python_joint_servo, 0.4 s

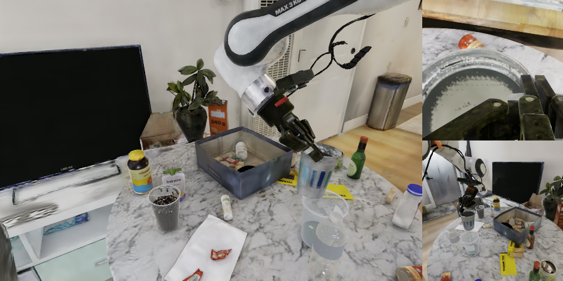R joints -3 34 18 -85 -2 67 6, 453 106 300, -79 -8 -61, -15 99 6, 6. Camera 267 612 584, 65 -61 -44, -69 -72 -2
arm.servo_j([-0.060, 0.592, 0.314, -1.476, -0.034, 1.165, 0.105])
arm.gripper.move(0.006)

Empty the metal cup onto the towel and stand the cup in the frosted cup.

arm.servo_j([-0.082, 0.542, 0.259, -1.586, 0.033, 1.203, 0.186])
arm.gripper.move(0.000)
